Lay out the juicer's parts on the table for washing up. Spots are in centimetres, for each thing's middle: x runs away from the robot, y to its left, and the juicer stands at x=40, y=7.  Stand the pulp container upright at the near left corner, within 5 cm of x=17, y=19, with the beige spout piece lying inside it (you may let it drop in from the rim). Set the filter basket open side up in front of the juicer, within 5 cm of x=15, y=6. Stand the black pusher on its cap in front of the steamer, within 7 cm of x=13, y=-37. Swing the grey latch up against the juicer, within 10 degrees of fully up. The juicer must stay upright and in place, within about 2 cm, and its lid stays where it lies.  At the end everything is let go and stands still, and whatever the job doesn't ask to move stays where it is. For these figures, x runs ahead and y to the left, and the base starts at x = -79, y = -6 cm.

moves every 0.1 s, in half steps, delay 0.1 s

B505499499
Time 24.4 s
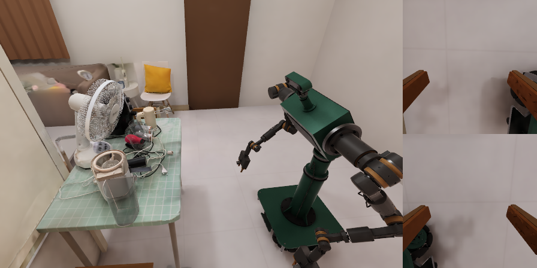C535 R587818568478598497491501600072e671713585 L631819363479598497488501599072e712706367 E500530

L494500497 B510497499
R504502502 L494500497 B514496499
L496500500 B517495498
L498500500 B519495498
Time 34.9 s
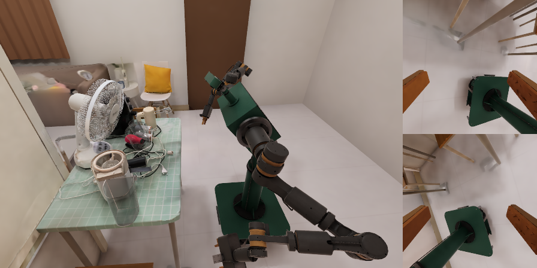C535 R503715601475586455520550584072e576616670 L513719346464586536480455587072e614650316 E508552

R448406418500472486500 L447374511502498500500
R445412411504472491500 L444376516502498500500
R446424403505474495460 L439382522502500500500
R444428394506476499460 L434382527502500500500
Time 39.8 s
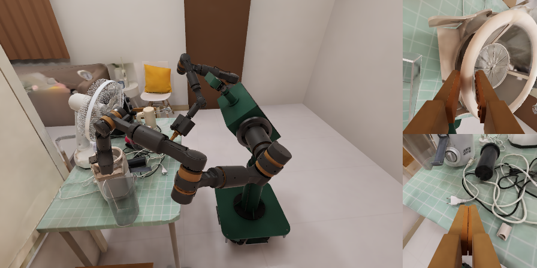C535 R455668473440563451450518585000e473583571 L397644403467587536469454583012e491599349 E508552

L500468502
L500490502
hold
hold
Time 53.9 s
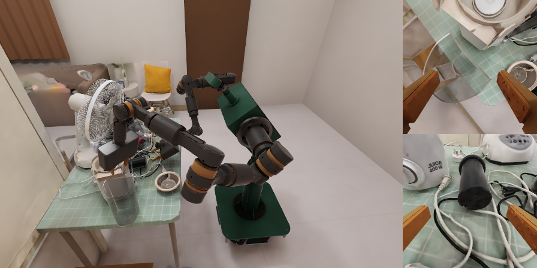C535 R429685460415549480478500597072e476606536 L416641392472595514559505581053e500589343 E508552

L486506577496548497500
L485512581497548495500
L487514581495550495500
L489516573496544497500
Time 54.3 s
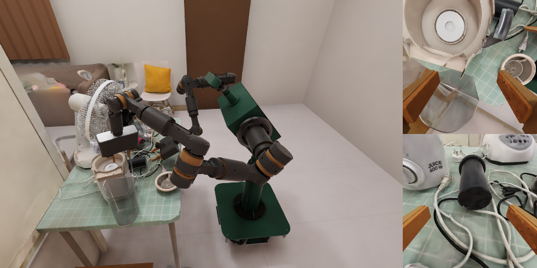C535 R429685460415549480478500597072e476606536 L413642408481596520585505553053e491591357 E508552

L488516567496538497500
L493512537498520498500
L500508512
hold
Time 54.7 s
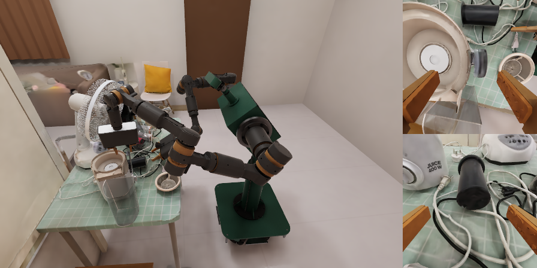C535 R429685460415549481478500598072e476606537 L412644420488597522595505532053e486594369 E508552

hold
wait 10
L501520508
L501538516
L500546514
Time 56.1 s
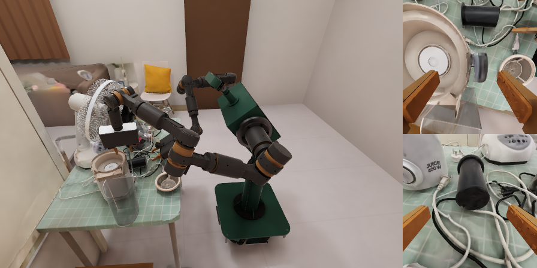C535 R429685461415549481478500598072e477606537 L412646421487597522594505532053e485595369 E508552

L496548509
L494548509
L494548509
L497530506500502500484
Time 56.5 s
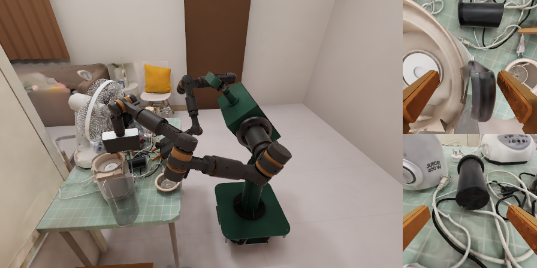C535 R429685461415549481478500598072e477606537 L411656424487597523595505532053e484599368 E508552

L500512502500502500484
L500504500500500500491
hold
hold
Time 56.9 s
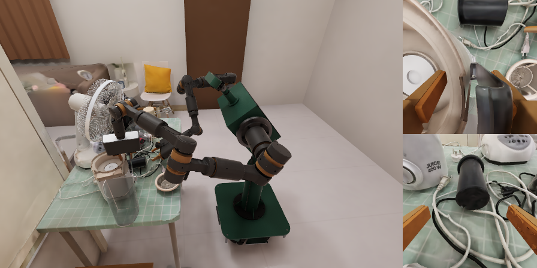C535 R429685461415549481478500598072e477606537 L410657424487597522595506532039e483600368 E508552

hold
L496502499500500500489
L494502497500500500489
L492504497500500498481
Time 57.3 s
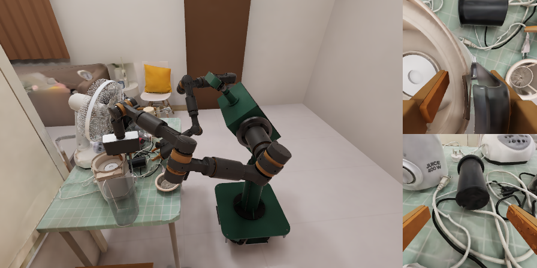C535 R429685461415549481478500598072e477606537 L410657424487597523595506531034e483600368 E508552

L492504497500500498483
L494502499498500500489
L498504500498500500492
L500504500500500500492
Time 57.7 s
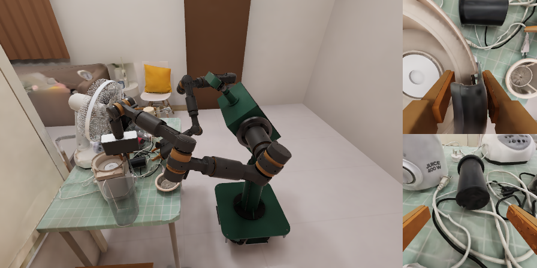C535 R429685460415549481478500598072e477606537 L409657423488597523595505531024e483600369 E508552

L498502500500500500493
hold
hold
L500504500
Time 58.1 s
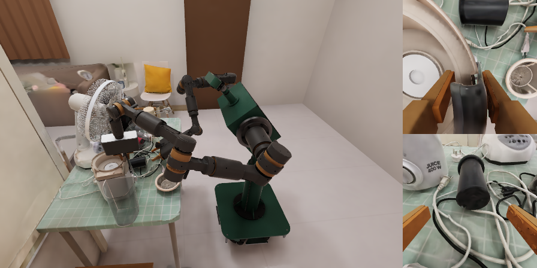C535 R429685460415549481478500598072e477606537 L409657423488597522595505531024e483600369 E508552

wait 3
L498504500500500500518
L498504500500500500518
L500502498500500500511
hold
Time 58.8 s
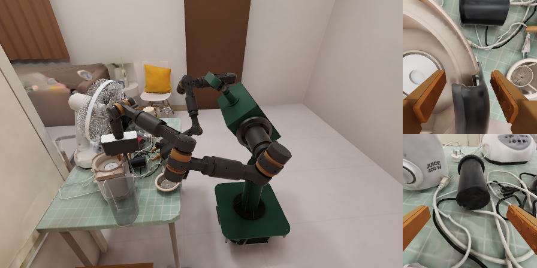C535 R429685460415549481478500598072e477606537 L409657423488597522595505531041e483600369 E508552

hold
hold
L503476494
L506448489
L508430479502496500500
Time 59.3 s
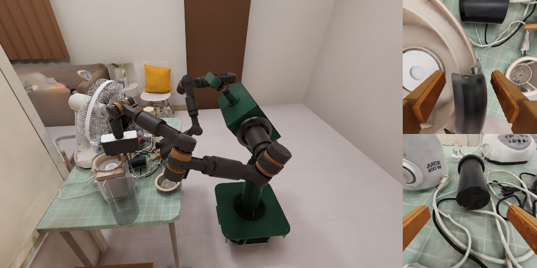C535 R429685460415549481478500598072e476606537 L410655422488597521595505532041e484599369 E508552

L511424472502492500500
L512452455502476502500
L512478435504458503500
L511488425504454503500
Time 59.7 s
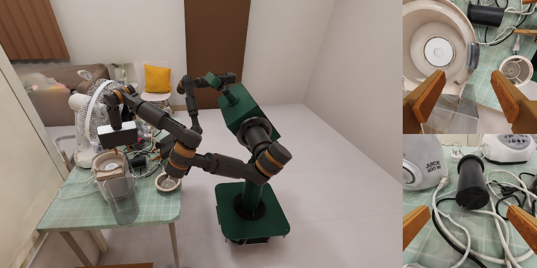C535 R429685461415549481478500598072e477606537 L412642415484596522589505545041e488593364 E508552

L511492425504454503500
L513496427504454503495
L513500427504454503495
R480514500 L513504427504454503500
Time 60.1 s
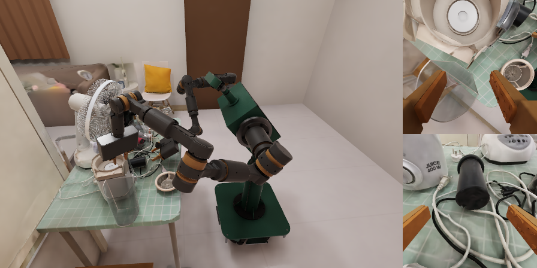C535 R429685461415549481478500598072e476607537 L415641398474595516564505577038e496590347 E508552

R459526501 L513508427504454503500
R451530502 L513512425506454503500
R453530500 L513512425506454503500
R458528497 L513514427504454501500
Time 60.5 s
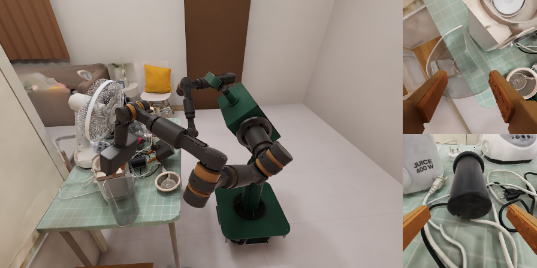C535 R421689460415549481478501598072e475610538 L417642384469594509537503593038e503589338 E508552

R460526495 L513514427504454503500
R463524493 L513512435504460503500
R465524492 L512512443504464501500
R481516495 L506508468502480500500
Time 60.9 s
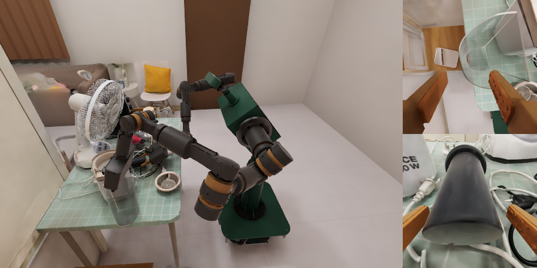C535 R412694459415549481479501598072e473615538 L420645370465594501505501600038e509590331 E508552

R496506501 L501502492
hold
hold
hold
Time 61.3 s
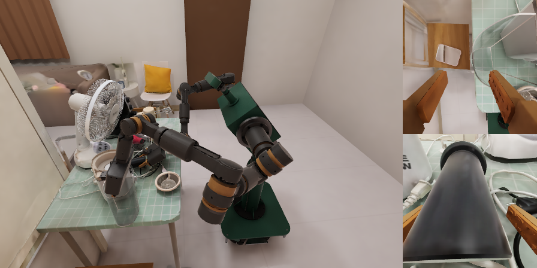C535 R410695459415549482479501598072e473617537 L420646367465594499499500600038e511590329 E508552

hold
R501502492500500500491
R502502486500500500491
R504504491500500500472
R502504498500500500476
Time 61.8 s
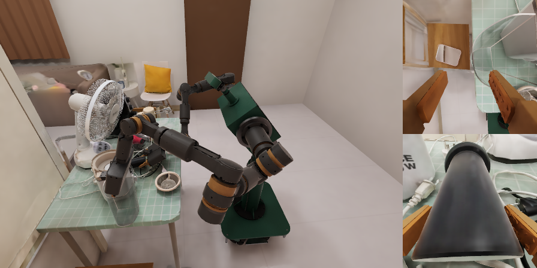C535 R411695458415548481479500598061e474617537 L420645367465594499499500600038e511590329 E508552

R500502500500500500484
R500502500500500500485
R500502500500500500485
R502478500
R502452500
R510440502
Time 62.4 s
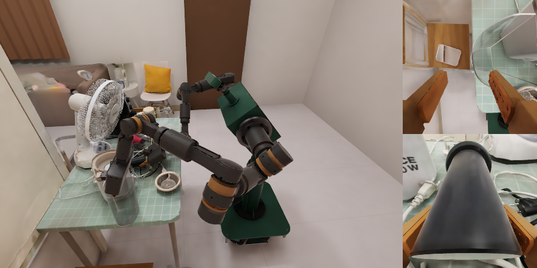C535 R412691457415549481478500598057e474614537 L420645367465594499499500600038e511590329 E508552

R519440505
R514466502
R502490500
hold
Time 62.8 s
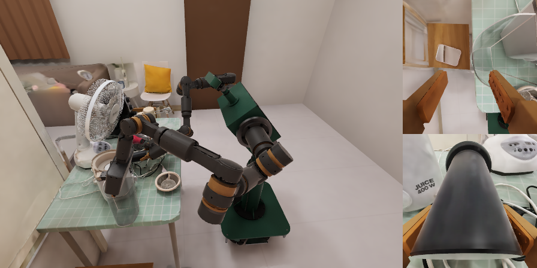C535 R415683458415548481478500598057e475607538 L420645367465594499499500600038e511590329 E508552

hold
R524492514503500484490
R547482531505500470490
R563466544507502463490
R572462549510502457490
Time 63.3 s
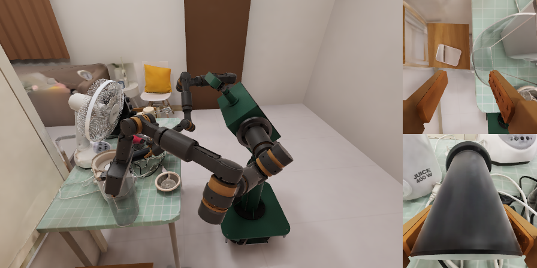C535 R421681463423562483479500598057e474601543 L420646366465594499499500600038e511590329 E508552

R576458550508500453490
R576458552508502453490
R569466557508502453490e514442547
R559470559508502455490e514446547
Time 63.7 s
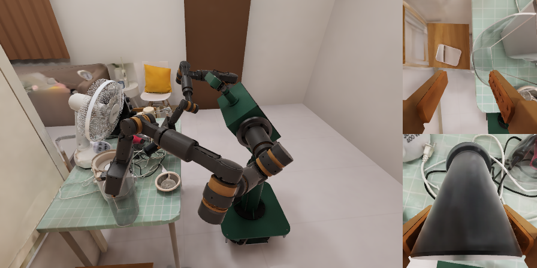C535 R439674474451586490479499598057e473590556 L420646366465594499499500600038e511590329 E508552

R544476571508506455490
R535484577506504454490
R521496587506506452490e487498563
R510502593506508452490e490498555
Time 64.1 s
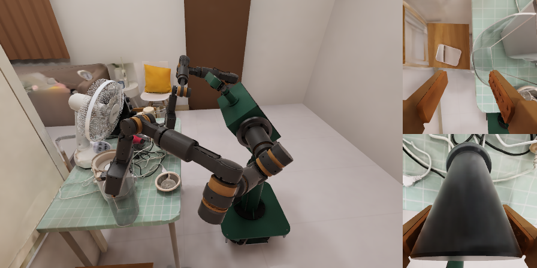C535 R450670490484599497481500598057e472586567 L420646366465594499499500600038e511590329 E508552

R499504599506508454490
R496508603506508452490
R494512601506508452490e483528540
R496512601506508452490e486526532
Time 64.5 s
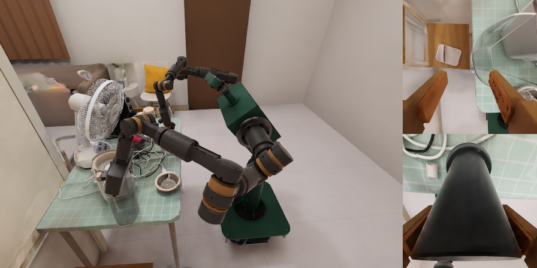C535 R451671512520598503486500599057e468590578 L420646366465594499499500600038e511590329 E508552

R492528580504508466490
R492548557502506478490
R496550534502502490490e496512501
R497548516e502494488
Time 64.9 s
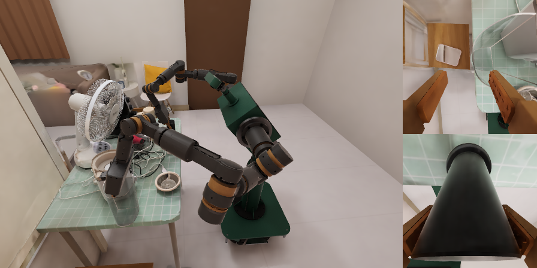C535 R449678527542591504490500600057e465597583 L420646366465594499499500600038e511590329 E508552

R496534509
R499526504
R500514502
R500504500e504490489
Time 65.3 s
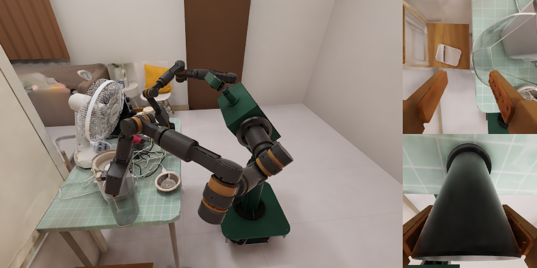C535 R449684529542590504491500600057e465597582 L420646366465594499499500600038e511590329 E508552

R500500500500500500516e506488489
R498500502502500500516
R500500500500500500511
R500500500
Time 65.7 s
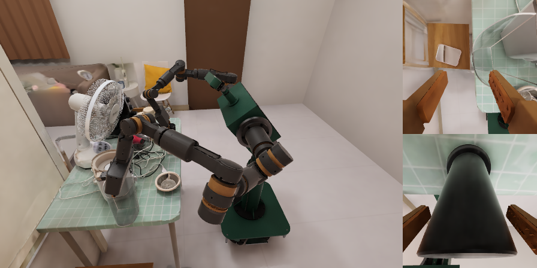C535 R449685529543590504491500600072e465596581 L420646366465594499499500600038e511590329 E508552

hold
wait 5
R500476500 L493520505
R500450500 L486538510500498500500
R503434505 L486546510
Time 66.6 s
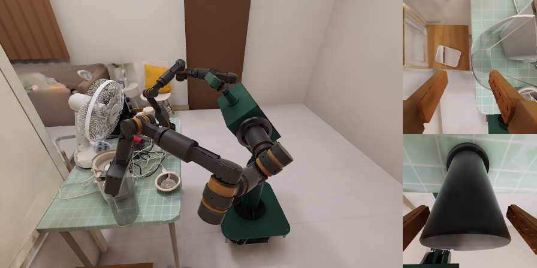C535 R449680529543590505490499600072e468591582 L419649368465593499498500600038e510591329 E508552

R505424509499502504500e536432494 L484546507498498498500
R520428536500508512500e558404531 L485544503
R533434567501512518500 L486544501
R536448561499510514500 L486540499
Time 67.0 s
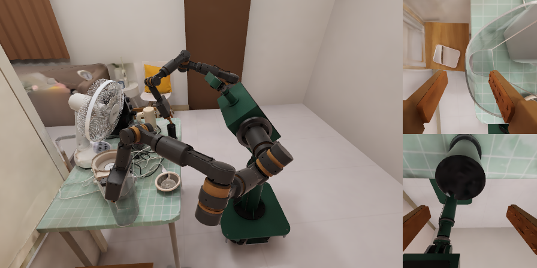C535 R452666533538593502493500600072e474579585 L416657368465594498498501600038e507594330 E508552

R527462552500510512500 L486540499
R511482528501506508500 L494522501
R503494509 L500508500
hold
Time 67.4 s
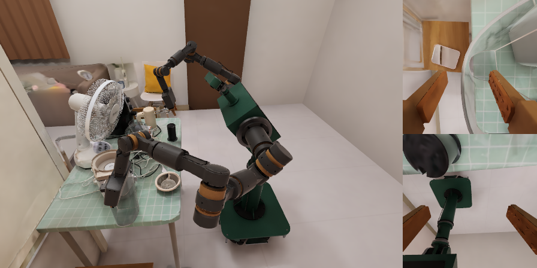C535 R457660543531595500499500600072e484569597 L414663368466594498498501600038e505596331 E508552

hold
hold
L500502500502500500463
L500500500502500500463
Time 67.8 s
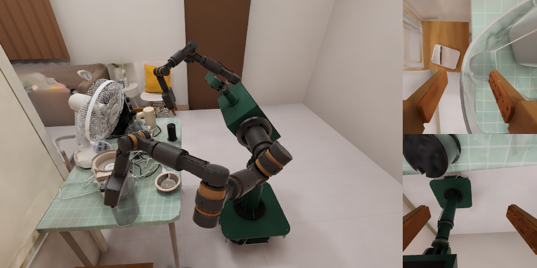C535 R457660543531595500499500600072e484569597 L414663369466594498498501600033e505596331 E508552

L500500500500500500473
L500502498500500500484
L500502500500500500496
hold
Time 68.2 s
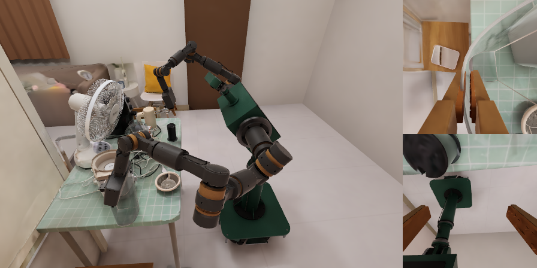C535 R457660543531595500499500600072e484569597 L414663369466594498498501600003e505596331 E508552

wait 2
L500488498
L500476498
L500472500
L500472502
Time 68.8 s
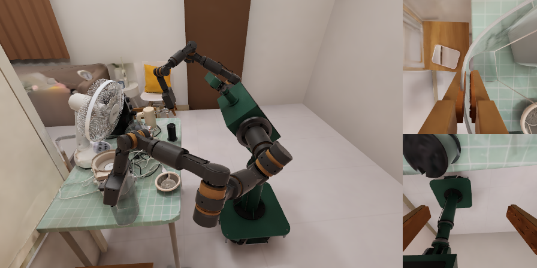C535 R457660543531595500499500600072e484569597 L414661368466594498498501600003e505596331 E508552

L500484502
L498494500
hold
hold
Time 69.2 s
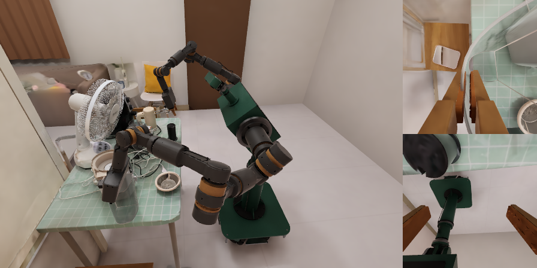C535 R457660543531595500499500600072e484569597 L414658368466594498498501600003e505594331 E508552

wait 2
L529502507
L557502512
L584498517
L602498522
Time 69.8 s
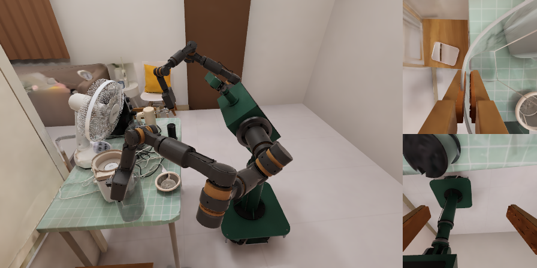C535 R457660543531595500500500600072e484569597 L422658371466594498498501600003e509594328 E508552

L598500521
L586502519
L568510516
L556516516
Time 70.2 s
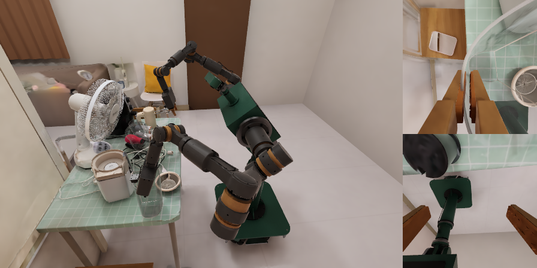C535 R457660543531595500499500600072e484569597 L442659376466594498498501600003e518594321 E508552

L533522510
L513524504
L506514501
L502506500
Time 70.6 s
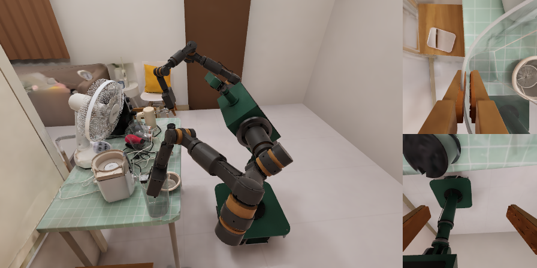C535 R457660543531595500499500600072e484569597 L448662377466594498498501600003e521595318 E508552

L500502500500500500528
L500500500500500500528
L500500500500500500520
L500502498500500500509
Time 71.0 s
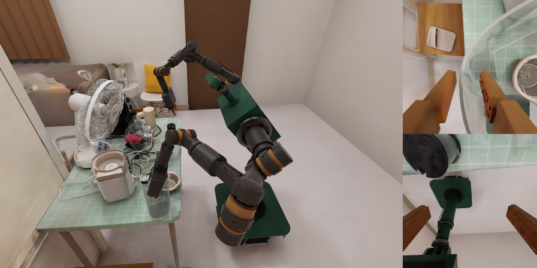C535 R457660543531595500499500600072e484569597 L448663377466594498498501600026e521595318 E508552

hold
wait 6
L510472500
L522444502
L525428517
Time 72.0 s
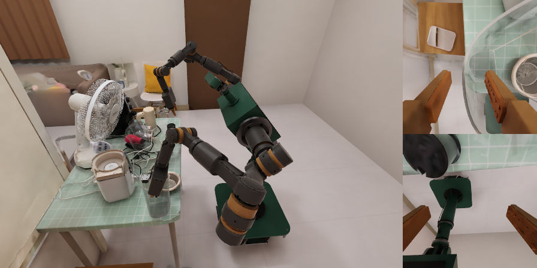C535 R457660543531595500499500600072e484569597 L450659377466594498497501600030e522593319 E508552

L525426529
L518454572500502502500
L510482614500504502500
L508494623498506500500
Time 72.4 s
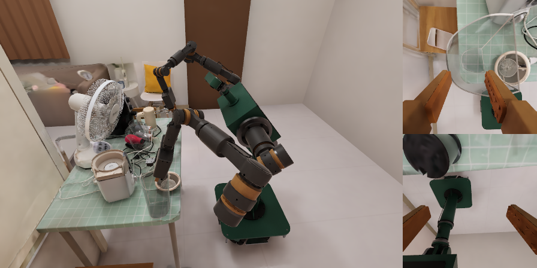C535 R457660542531595500499500600072e483569597 L455647388465594499497500600030e522584325 E508552

L506496625498506500500
L505508627498506500510
L505518627498506500510
L504536623
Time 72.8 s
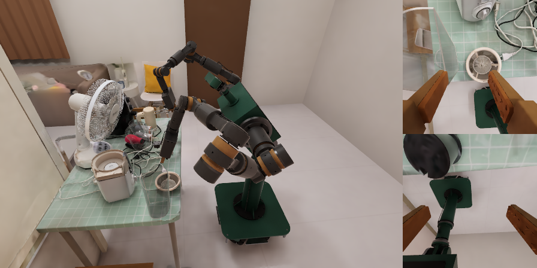C535 R457660542531595500499500600072e483569597 L456648415465594500501501600038e513573346 E508552

L501552616498504498500
L502564614
L500568610498504500500
L501570608
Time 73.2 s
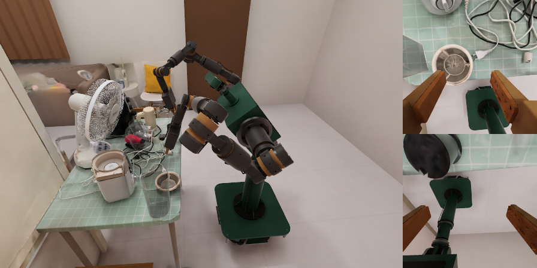C535 R457660542531595500499500600072e483569597 L456658441465594501503500600040e503570369 E508552

L502572610500504500500
L503570608
L501572608
L501570606498504498500
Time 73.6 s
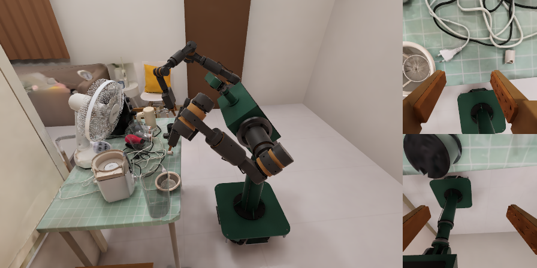C535 R457660542531595500499500600072e483569597 L456672464465594502505500600040e496576393 E508552

L503568604
L505558586
L504546568
L502524535
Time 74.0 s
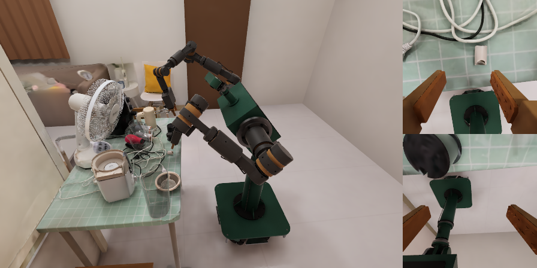C535 R457660542531595500499500600072e483569597 L456685484466594502507501600040e493585413 E508552

L503506509
hold
hold
L491522503500502500500
L483542503
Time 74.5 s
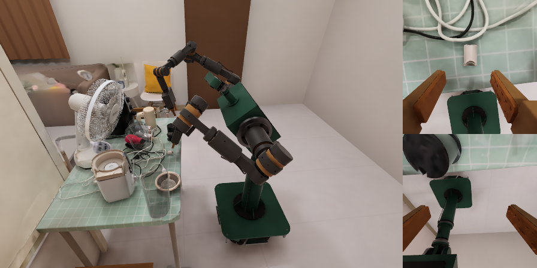C535 R457660542531595500499500600072e483569597 L455688487465594502507500600040e492589417 E508552

L483546503
L487542504500502500500
L489536502
L490530500
